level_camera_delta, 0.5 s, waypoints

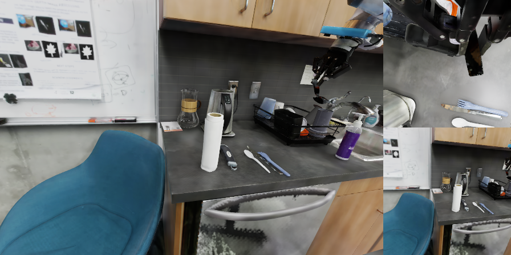R 508 47 684, -38 93 2, 41 19 -89, 20. Camera 370, 3 38 93, 100 -7 0

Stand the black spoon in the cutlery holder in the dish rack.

R462459558480543559481
